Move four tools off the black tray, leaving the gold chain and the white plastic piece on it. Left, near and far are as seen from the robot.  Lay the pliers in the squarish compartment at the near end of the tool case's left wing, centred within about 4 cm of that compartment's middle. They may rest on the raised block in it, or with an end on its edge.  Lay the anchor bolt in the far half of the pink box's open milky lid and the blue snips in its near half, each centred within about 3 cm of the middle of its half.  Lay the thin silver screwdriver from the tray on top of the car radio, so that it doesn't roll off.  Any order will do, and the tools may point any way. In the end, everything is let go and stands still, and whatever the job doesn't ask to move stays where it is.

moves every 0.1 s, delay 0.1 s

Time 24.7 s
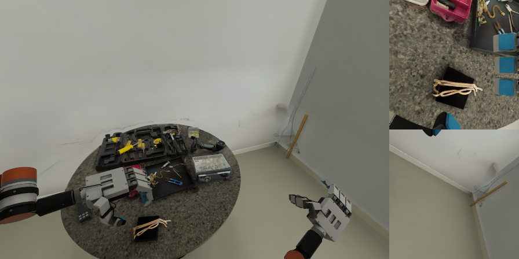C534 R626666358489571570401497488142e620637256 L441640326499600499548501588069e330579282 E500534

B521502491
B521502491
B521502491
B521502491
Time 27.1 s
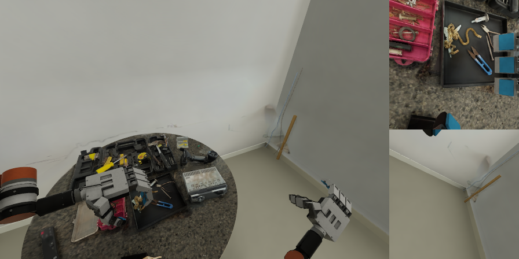C534 R628666360489571570401497488142e623637258 L444640328499600499548501588069e332579283 E500534

B522502491
B521502491
B521502491
B521501491
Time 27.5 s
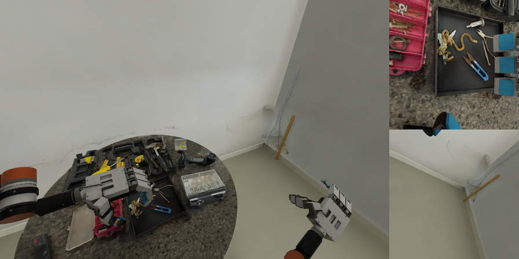C534 R629667360490571570401497489142e622638258 L444641330499600499549501587069e332580286 E500534

B521501491
B521501491
B521502491
B522502491
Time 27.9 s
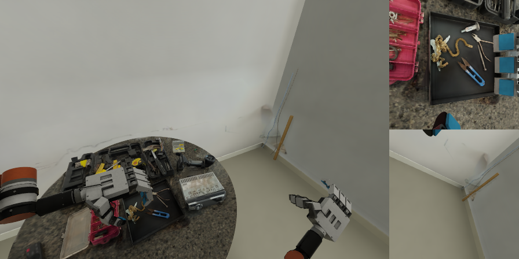C533 R627666358489571570401497488142e621637256 L442640327499600499549501587069e331579283 E500534

B522502491
B522502491
B522502491
B521502491
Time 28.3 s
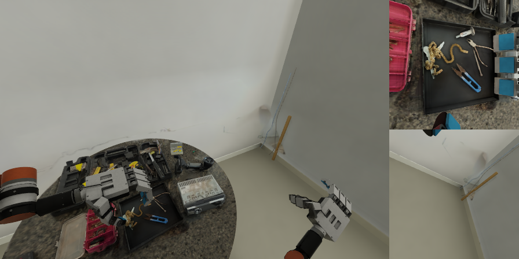C533 R626664361489571570401497488142e620634259 L442637330499600499549501587069e330576286 E500534

B516501494
B511500496
B507499497
hold
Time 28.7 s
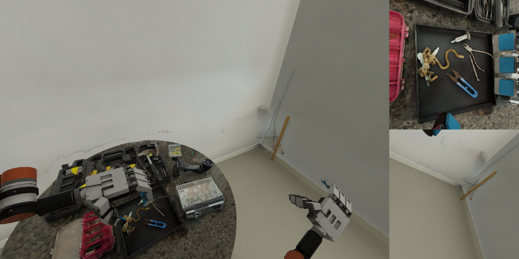C533 R626666360489571570401497488142e619637258 L441640329499600499549501587069e329579285 E500534

hold
hold
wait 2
L504507511504502500495
L509513521507503500495
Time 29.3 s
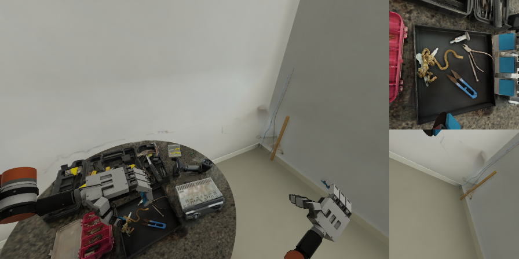C533 R626666360489571570401497488142e619637258 L441640330499600501549500587069e330579286 E500534

L514519530510505501490
L517524538513507501492
L519525539514507501493e530526517
L518524537513507502493e531530512
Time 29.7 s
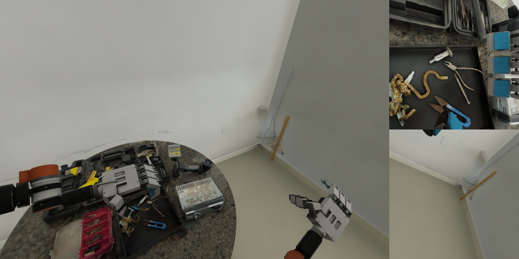C533 R626666360489571570401497488142e619637258 L447649345499598518556486581052e340585294 E500534

L514517530510505501496
L511513521507503500500
L506507510503502500500
L502501501
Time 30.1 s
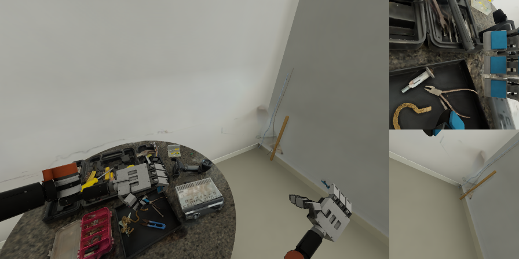C533 R626666360489571570401497488142e619637258 L453656356499595531562476574042e350593298 E500534

hold
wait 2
L497506510507500500500
L494512519514499500500
L493516519515499500500
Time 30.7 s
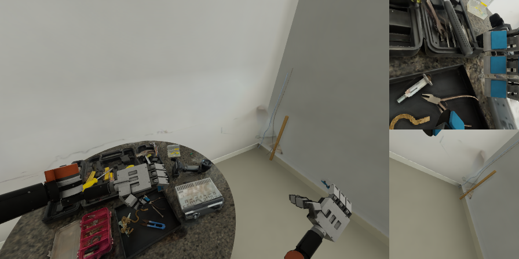C533 R626666360489571570401497488142e619637258 L452658360499592540563469572042e352596297 E500534

L493517518515499500500
L496517511508499499500e512526490
L499516504e511522491
L499508503
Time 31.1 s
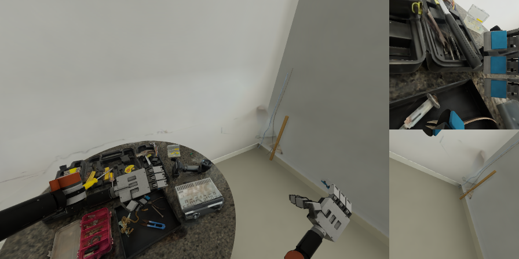C533 R626666360489571570401497488142e619637258 L449665366499584554562458566043e357606294 E500534

hold
hold
hold
L500503499
L500507499
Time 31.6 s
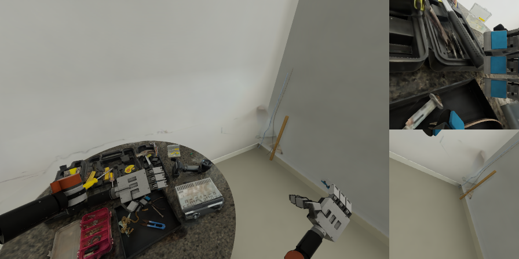C533 R626666360489571570401497488142e619637258 L449667366499584554562457566043e358608293 E500534

L500506500
L500504500
L503503499
L506501499e503510494
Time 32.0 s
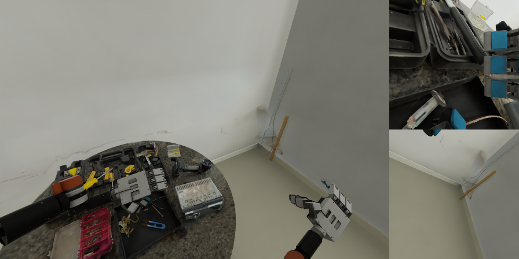C533 R626666360489571570401497488142e619637258 L449669366500584554562457566041e360610292 E500534

L508500498e503512492
L508500498
L508501498
L508501498
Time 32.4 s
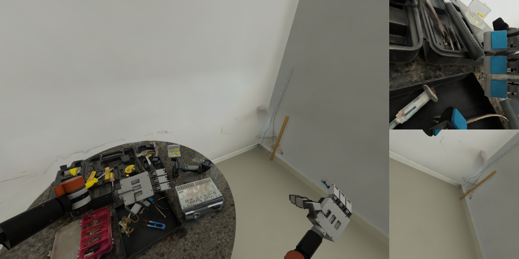C533 R626666360489571570401497488142e619637258 L453669365500584554561457566041e361612291 E500534

L503491497499501501500
L499482496497500502500
L497487495492499505494e484488501
L496495492487499507494e487482507
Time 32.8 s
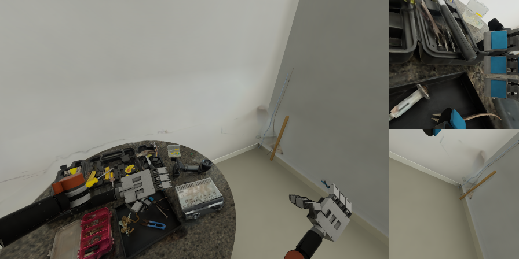C533 R626666360489571570401497488142e619637258 L454665364497587550563463569039e358609292 E500534

L495496492488498507500
L494497490487499507500
L494497490487499507500
L495496492488499508500
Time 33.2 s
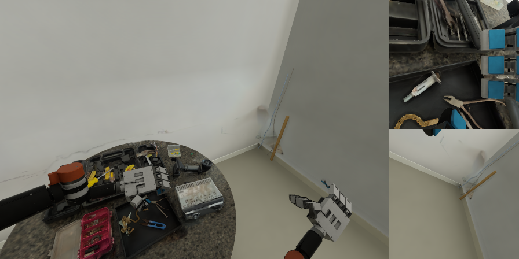C533 R626666360489571570401497488142e619637258 L452664359487595529563486576034e354598297 E500534

L495497491487499508496
L495497491487499508500
L495497491487499508500
L494497492488499508500
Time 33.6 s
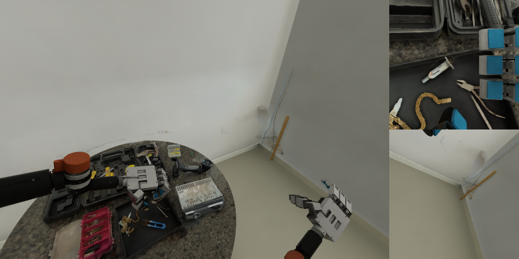C533 R626666360489571570401497488142e619637258 L450663354475597507562510578030e357581305 E500534

L495500494490499507500
L497503495492499506500
L498508497496500503500
L499512500
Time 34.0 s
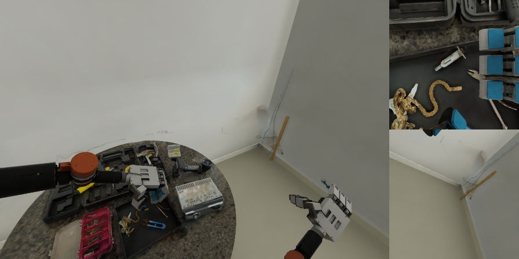C533 R626666360489571570401497488142e619637258 L448664351466594491558528577030e362574308 E500534

L500507500
hold
hold
hold
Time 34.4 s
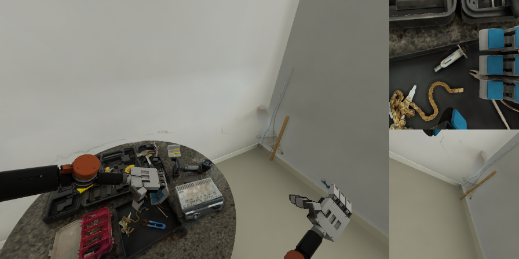C533 R626666360489571570401497488142e619637258 L448666351466594491558528576030e362577308 E500534

L501503499
L502505499500501499500
L501506500
L500506500
L500505500
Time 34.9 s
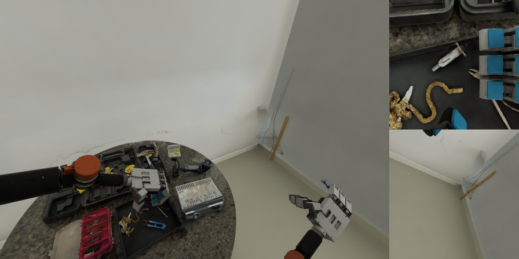C533 R626666360489571570401497488142e619637258 L448668351467594492559527576030e363580307 E500534

L500505500
L500506500
L500506499e498511496
L499504499e497509497
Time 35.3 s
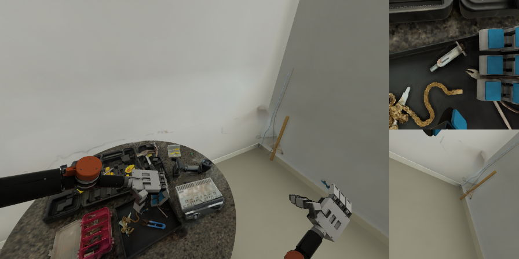C533 R626666360489571570401497488142e619637258 L449670351467594492559527576028e363582307 E500534

L499502500
L496504505502500500491
L502504502502500497491
L505506502502500496494
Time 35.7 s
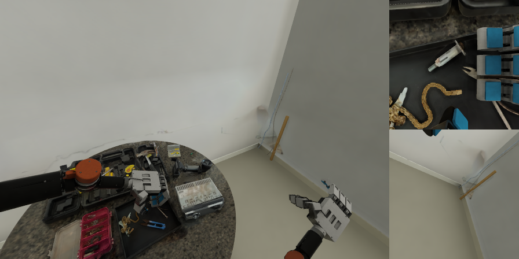C533 R626666360489571570401497488142e619637258 L449672351468595493560526576020e362586306 E500534

L507506502501500495495
L509505503501500495493
L509506503501499496500
L508505502501500496500e504522491
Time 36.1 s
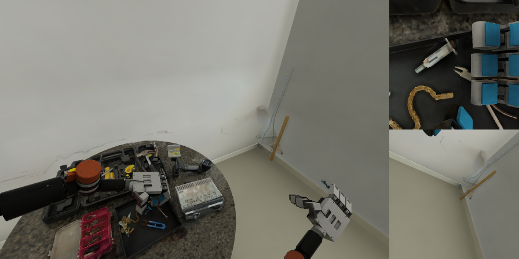C533 R626666360489571570401497488142e619637258 L452674353475597496561519576007e363594303 E500534

L506504501501500495500e503521490
L505504502501499495493
L504504501501500496493
L502502500
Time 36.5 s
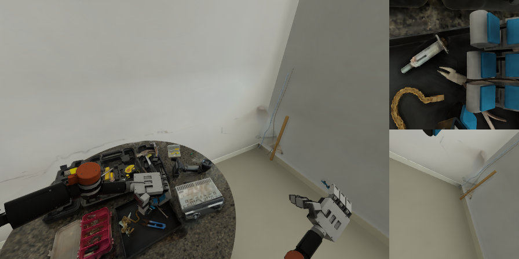C533 R626666360489571570401497488142e619637258 L455676354481598498563513577000e364602300 E500534

hold
hold
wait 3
L500495500
L500490500
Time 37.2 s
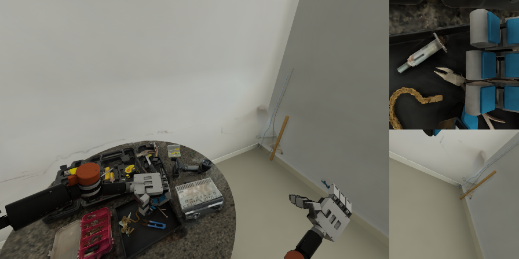C533 R626666360489571570401497488142e619637258 L455675354483598498563513577000e364603299 E500534

L500489500
L500489500
L500494500
hold
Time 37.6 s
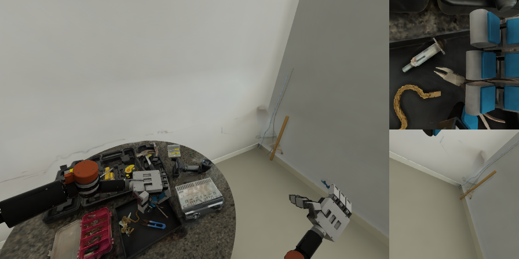C533 R626666360489571570401497488142e619637258 L455671353483598498563513577000e362599300 E500534

hold
hold
L498488500499498500500
L497475499499496500500
L489468498501495501500
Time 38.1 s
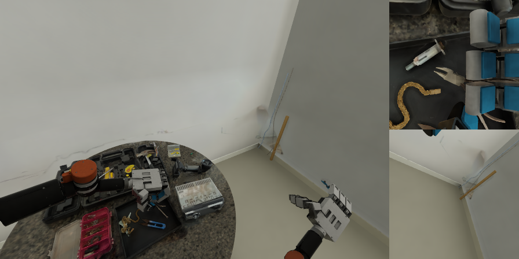C533 R626666360489571570401497488142e619637258 L455667353483598496561514578000e359595301 E500534

L481465494501493501500
L468468493501492501500
L457472493501492501500
L450481495500491501500
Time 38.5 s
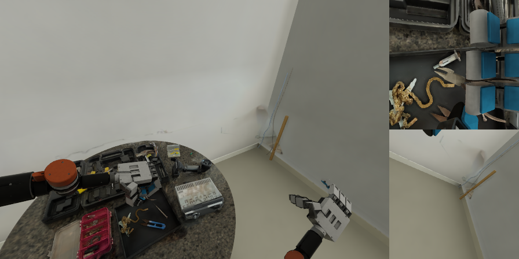C533 R626666360489571570401497488142e619637258 L445653350483598494552514585000e347578300 E500534

L447491495500491501500
L447494495500491501500
L446494496499491501500
L446496497499491500500
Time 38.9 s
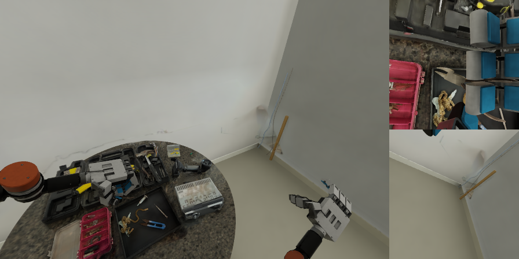C533 R626666360489571570401497488142e619637258 L422649348483598492539515591000e332570289 E500534

L446499498500490500500
L446503499500490501500
L446505500499491501500
L446508502499491500500
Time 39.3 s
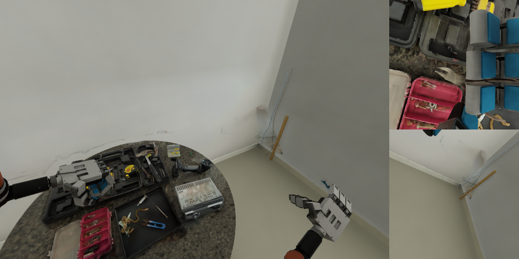C533 R626666360489571570401497488142e619637258 L398649347484598489526515595000e320570273 E500534

L447510503500490500500
L446510502499490501500
L447511500499491501500
L448510501500491500500
